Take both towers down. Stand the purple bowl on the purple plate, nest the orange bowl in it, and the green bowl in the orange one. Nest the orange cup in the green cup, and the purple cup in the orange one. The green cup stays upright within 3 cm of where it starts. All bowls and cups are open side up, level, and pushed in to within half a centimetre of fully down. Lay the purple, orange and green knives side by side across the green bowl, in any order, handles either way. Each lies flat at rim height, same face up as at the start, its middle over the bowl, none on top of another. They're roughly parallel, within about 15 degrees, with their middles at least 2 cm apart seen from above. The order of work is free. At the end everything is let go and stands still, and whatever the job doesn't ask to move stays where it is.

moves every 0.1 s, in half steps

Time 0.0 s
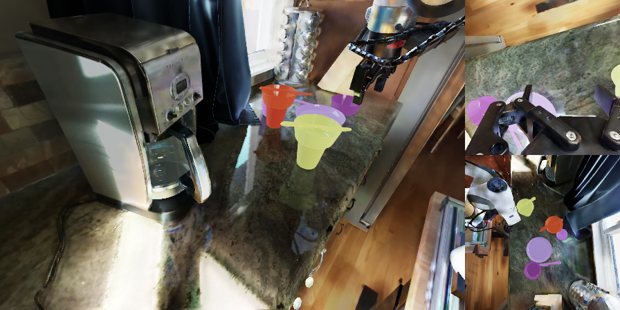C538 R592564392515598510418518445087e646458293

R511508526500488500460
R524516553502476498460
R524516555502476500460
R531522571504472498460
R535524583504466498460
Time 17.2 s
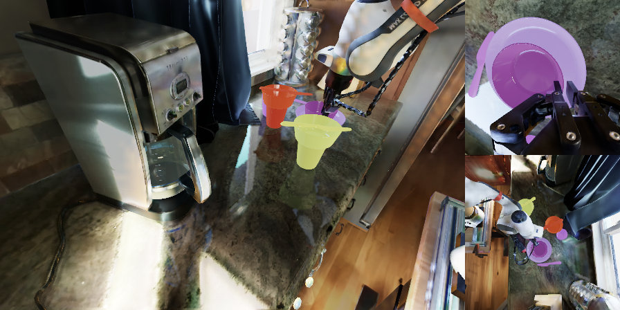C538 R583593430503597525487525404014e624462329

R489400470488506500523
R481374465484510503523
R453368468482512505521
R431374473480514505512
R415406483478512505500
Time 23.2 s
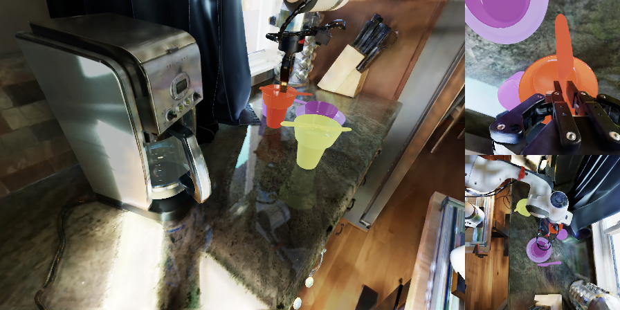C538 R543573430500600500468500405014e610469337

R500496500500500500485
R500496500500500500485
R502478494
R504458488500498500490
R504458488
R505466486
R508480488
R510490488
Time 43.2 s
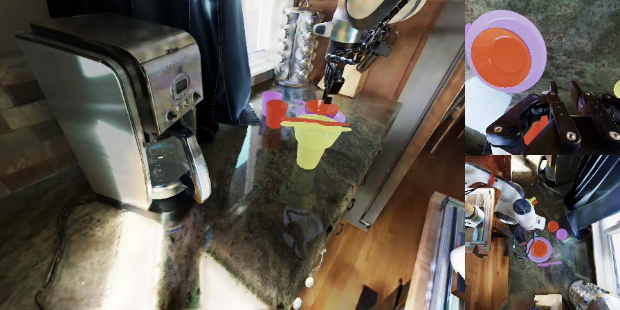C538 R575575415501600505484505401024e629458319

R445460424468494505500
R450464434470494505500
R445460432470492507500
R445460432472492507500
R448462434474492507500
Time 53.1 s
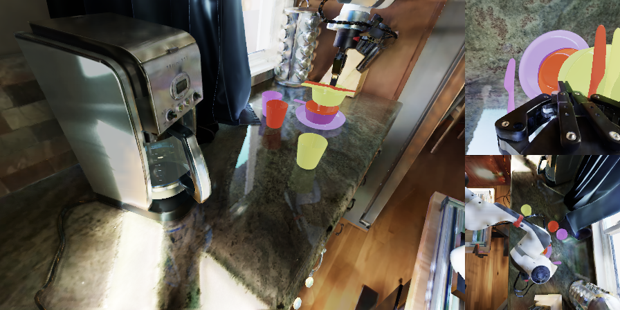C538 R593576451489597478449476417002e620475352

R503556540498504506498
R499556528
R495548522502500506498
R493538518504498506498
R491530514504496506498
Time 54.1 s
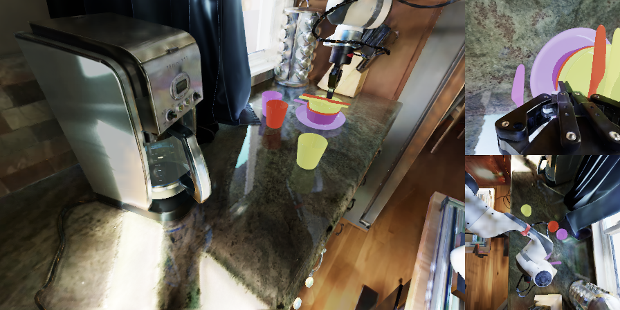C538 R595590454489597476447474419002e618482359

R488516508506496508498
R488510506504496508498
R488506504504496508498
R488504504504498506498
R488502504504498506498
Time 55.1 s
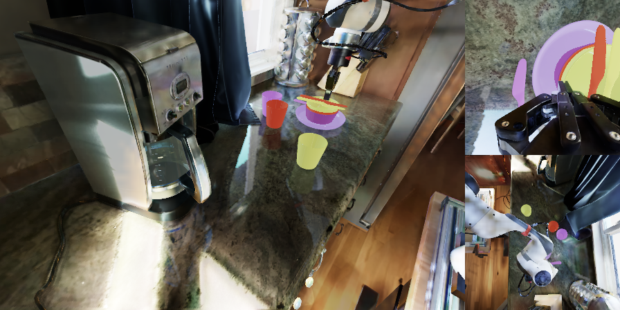C538 R593592456487597479448475418002e618482359

R502498496
R502496496
R500494496
R500494496
R500494496
R500496496
hold
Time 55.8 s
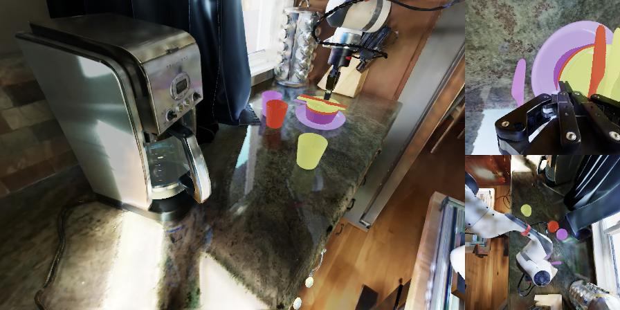C538 R593591455487597479448475418002e618482359

hold
hold
hold
hold
R500500502500500500514
R500500502500500500513
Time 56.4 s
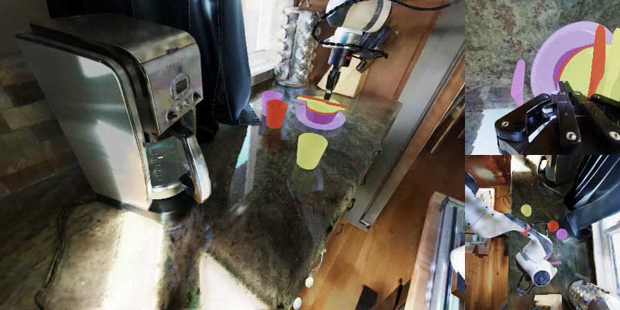C538 R593591455487597479448475418007e618482359

R500500502500500500512
R502500502
R503472514502500498500
R505444526506500494500
R496450552514502489524
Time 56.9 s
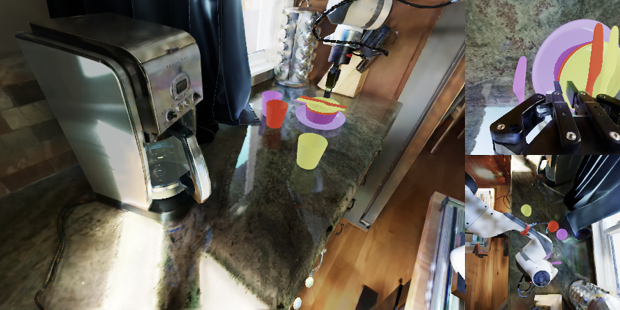C538 R593588457486597481449477417015e618481359

R487468573517504485524
R486490563513504485522
R480520567513504483512
R479540571513506481500
R479550573513506481500
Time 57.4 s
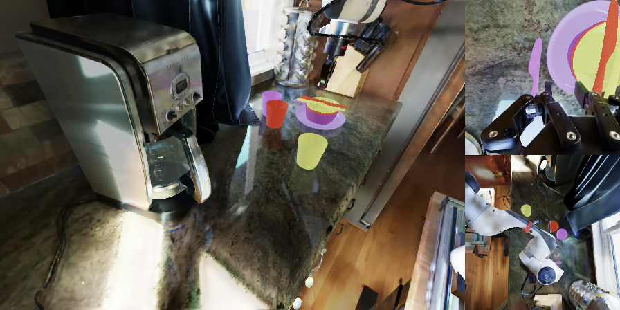C538 R590585466491599491447487416038e616483359

R484544559509504484500
R488540550507504486500
R494536544507504486500
R496532542508504488500
R495530538508504488500
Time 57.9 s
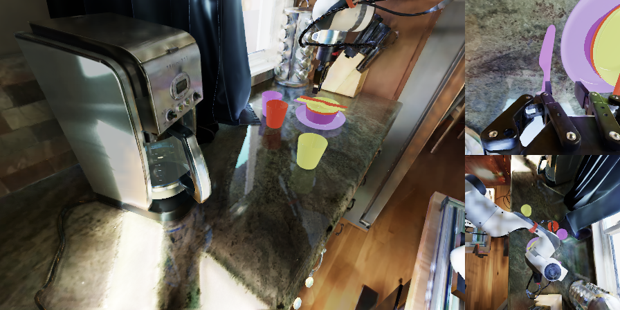C538 R587591472494600495446493416038e614488363

R495528534506504488500
R495526530506504488500
R497526530506504488500
R497526530506504488500
R499522528506502488500
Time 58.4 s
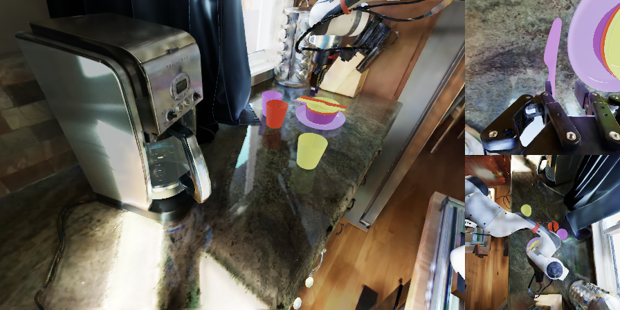C538 R586594475496600498445496417038e612490364

R499518524504502490500
R501514522504502490500
R503512520504504490500
R503510518504504490500
R503510516502502492500
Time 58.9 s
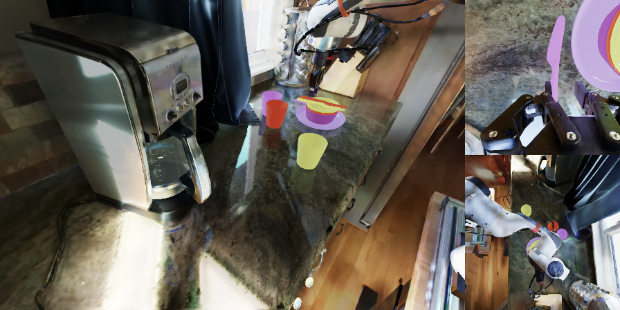C538 R586595476497600499444498417038e612491365

R501510514502502492500
R500508510
R502504506
hold
R504496498
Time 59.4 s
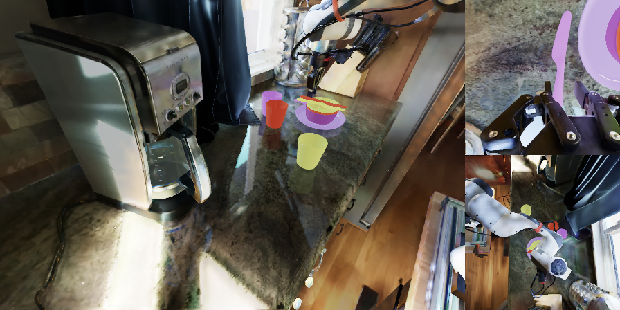C538 R586596478501600500444501417038e610494366

R504496496
R502496494
R500498492
R500498494
R500498494
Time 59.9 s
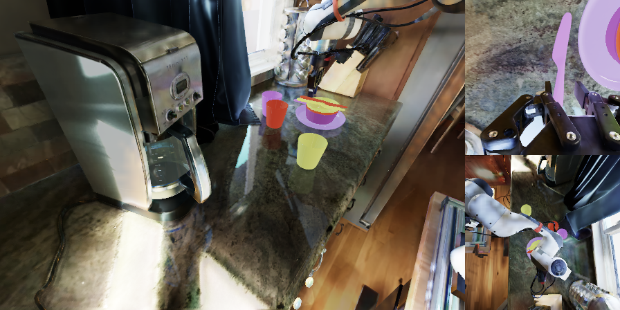C538 R587596478501600500444500417038e610494366

R500498496
R500498496
R500498496
R494506498500498502500
R490516500
R490522500
R490528500
R492534502
R494536504
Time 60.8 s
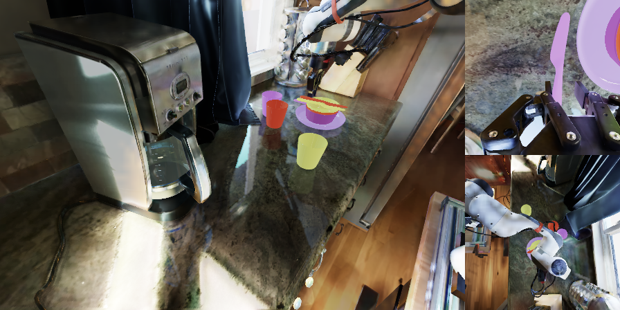C538 R586598477501600498444499417038e610495366

R494540506
R492544508
R492544510504498504500
R492542510504498504500
R492534510504498504500
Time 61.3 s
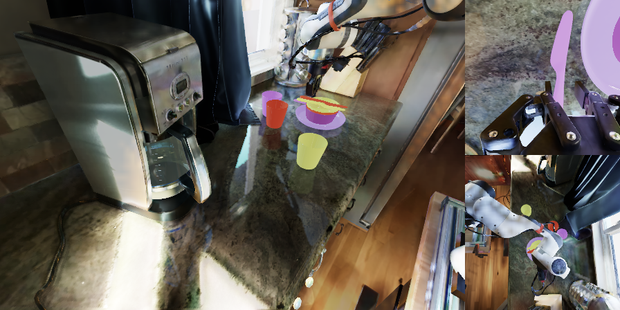C538 R586604477502600498444499417038e609497368

R492526510504498506500
R492518510504498506500
R492514510504498506500
R492512508504498506500
R492512508504498506500
R492514508504498506461
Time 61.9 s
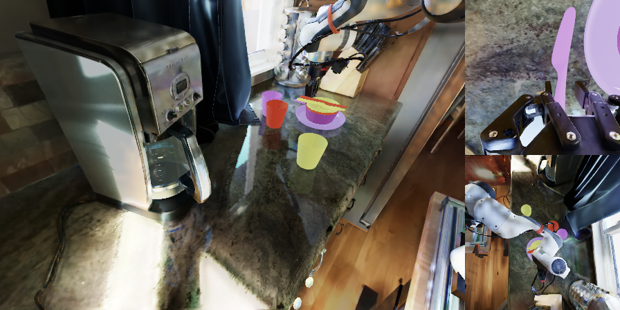C538 R586606477502600499444500417037e609498368

R494514506502498504461
R498512502500498504464
R498506500500498502474
R498498498500498502483
R498498498500498502485
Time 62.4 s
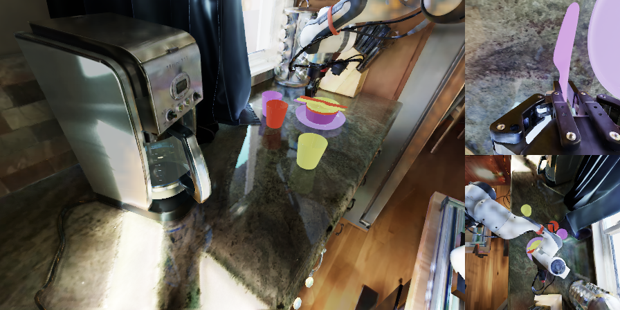C538 R585607478500600500445500417015e610498368

R498496498500498502485
R498496498500498500485
R504470504
R508444512
R514406499
R519374479498496500490
R519394471
R517424469496496498490
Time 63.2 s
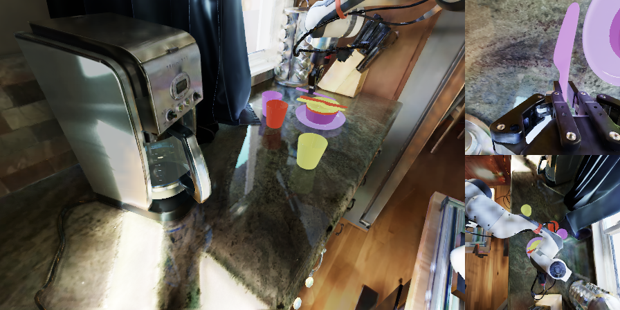C538 R586593480498600502445500416014e612493366

R515462471496498496490
R515488473494498494490
R513498476494498494490
R511496480496498494490
R507492484
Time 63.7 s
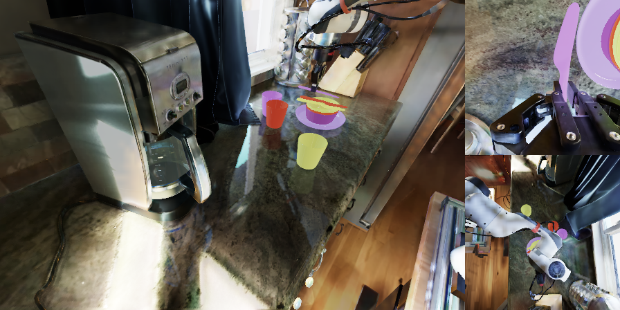C538 R588591478499600500446500416014e612491365

R504488488
R502488492
R500492496
hold
hold
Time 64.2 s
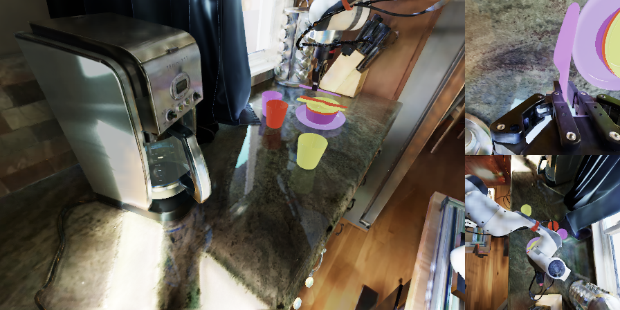C538 R588589476499600500447499415014e613489364

R502504502
R502504502
R502502504
R500502504
R500500504
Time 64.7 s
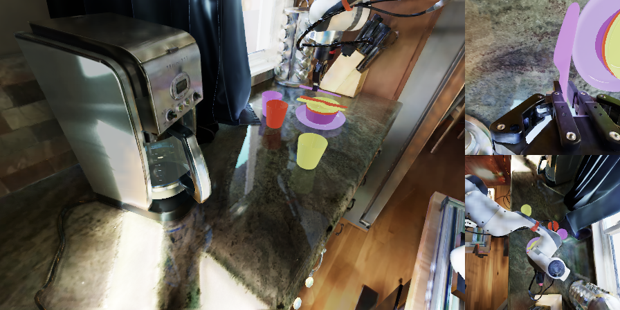C538 R588590476500600499447499415014e613489363

R498500504
R498502504
R498502504
R499488478
R500472452
R500468444
R499458426
R501456416
R503466430
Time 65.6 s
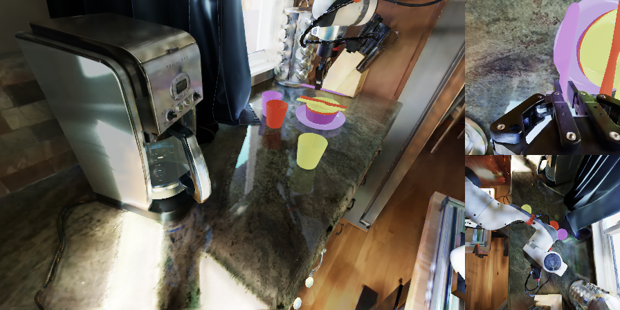C538 R587584467501600499447499415014e613481357

R503474430
R506482434
R506488436
R504492450
R503502462
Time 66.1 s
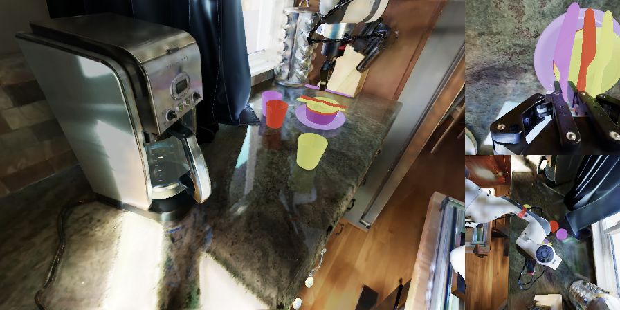C538 R588582457500600499447499415014e616474349

R503512474
R503518482
R502520488
R500516490
R500514492
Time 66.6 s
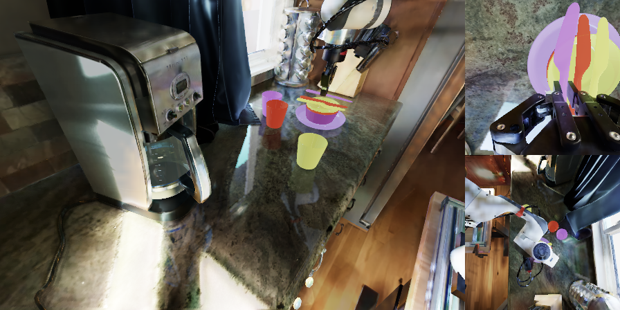C538 R588586453500600499447499415014e616473347

R498512494
R498510494
R498504498
hold
R498498502
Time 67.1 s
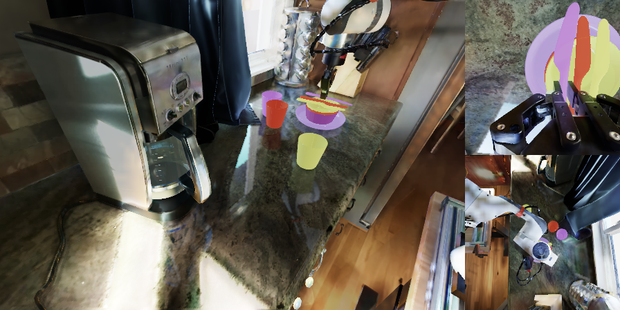C538 R588588452500600499447499415014e616473347

R498496502
R498496502
R498496500
R498496498
R498498498
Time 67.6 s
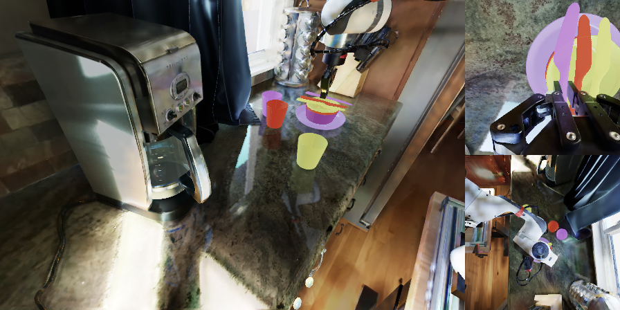C538 R588587453500600500446500416014e616473347

hold
hold
hold
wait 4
R502500504
R502500508
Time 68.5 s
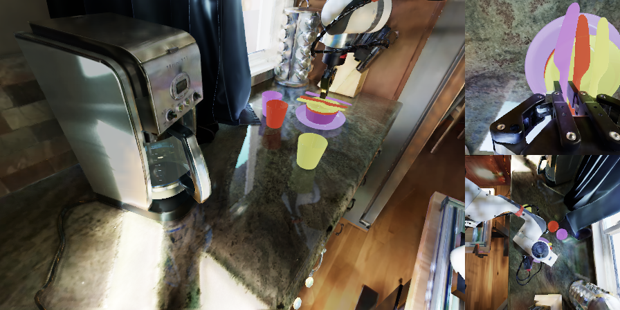C538 R588587452500600500446500416014e616472347

R502500508
R500500508
R498500506
R498500506
R496500506
R498500506
R498500506
R498500506
R498500506
R498500504
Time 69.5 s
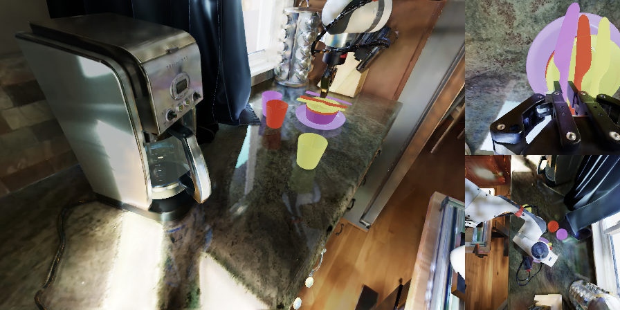C538 R588587453500600500446500416014e617472347

R500502504
R500504502
R500504502
R500504500
hold
hold
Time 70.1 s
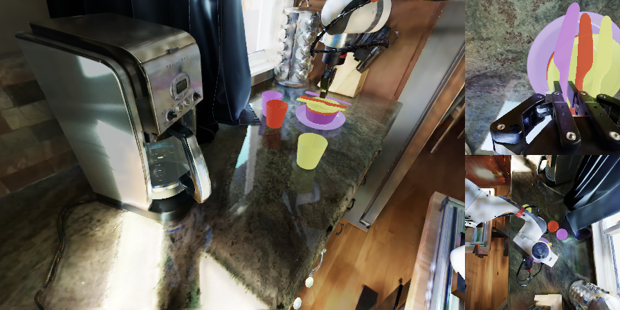C538 R588587453500600500446500416014e616473347

hold
hold
hold
R500498498498500500514
R500498498498500500509
R500498498498500500509
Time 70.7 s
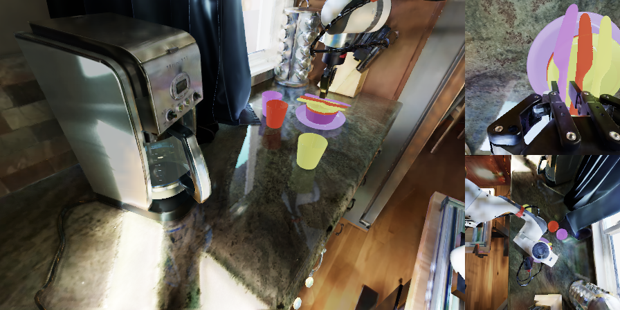C538 R588587453500600500446500416022e616473347

hold
R490472494500502500500
R478444489500506500500
R453438478500510500540
R433440464500514500540
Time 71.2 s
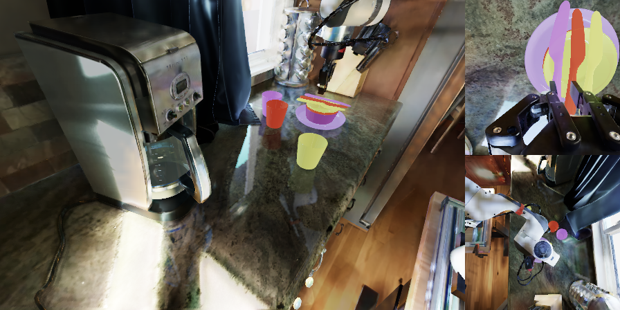C538 R584582453499600499445499417030e616472346

R437456460500512500540
R430472455502514498540
R428484453502514498540
R442490458500514498534
R438490454500514498525
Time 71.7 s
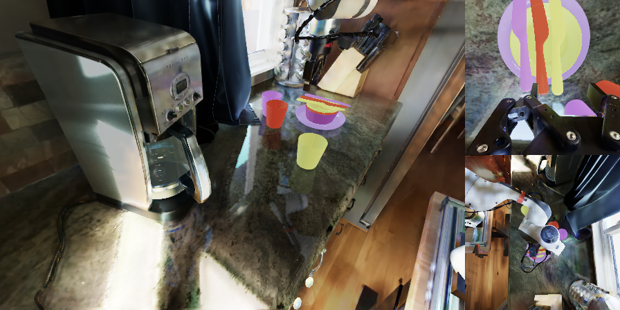C538 R570578447499600499440499420076e614471343

R434490454500516498516
R444488460502514498507
R436488456502514498500
R432488454502516498500
R443488462502514500500
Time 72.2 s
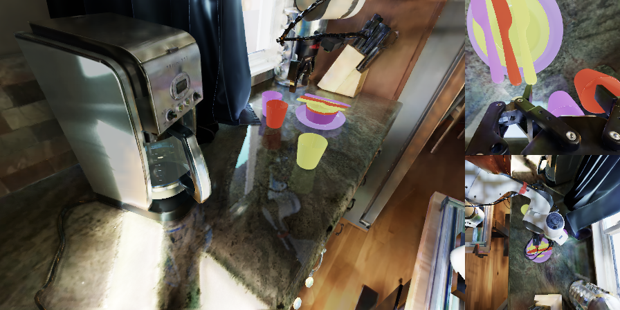C538 R558578440499600499435499424087e611471341

R440490460502514498500
R445490464500514498500
R447492466500514498500
R459494473500510498500
R467502479502510498500
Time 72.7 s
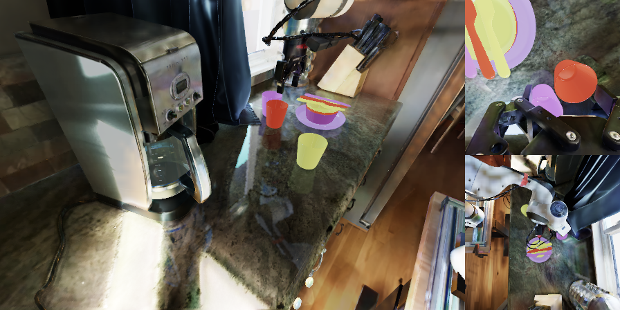C538 R547577434499600499431498428087e609471339

R473508483502510498500
R476512487502508498500
R476514489502508498500
R478514491502506498500
R478512493502506498500
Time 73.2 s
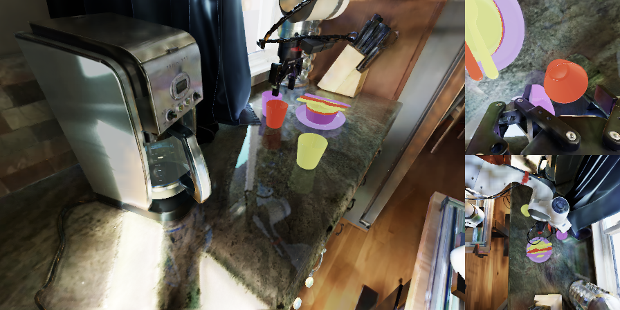C538 R543578432500600498429498430087e607471339

R478512495504506500500
R478512495504508500500
R480510497504506500500
R484506499504506500500
R486504503504506500500
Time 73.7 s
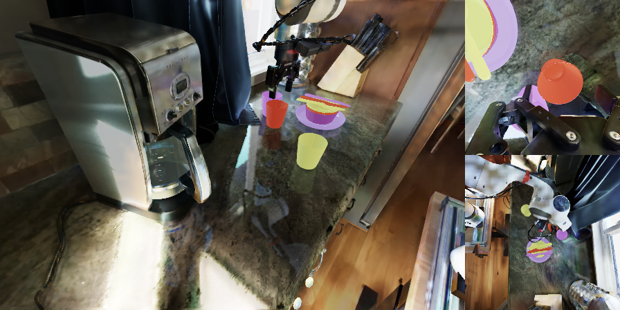C538 R541580430500600497428498431087e606472339

R490504504504504500500
R490504504504504500500
R492504502504504500500
R492504502504504500500
R494504502
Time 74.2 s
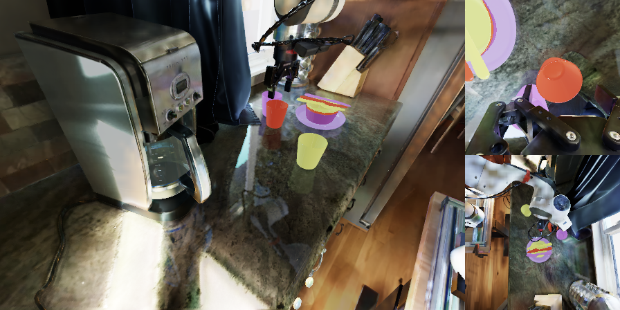C538 R540580431500600498427499431087e606472340

R496502502
hold
hold
R506500502
R506500500
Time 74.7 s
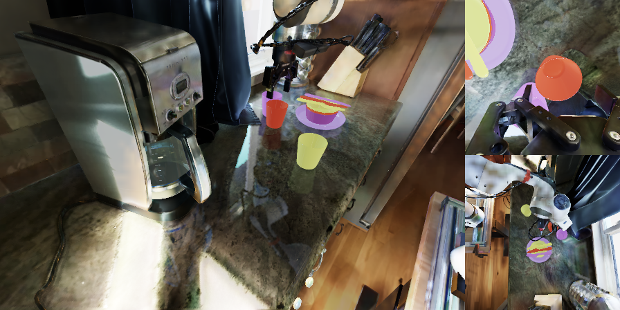C538 R540580431500600499427499432087e605472339

hold
hold
hold
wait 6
R500528498
R502558498
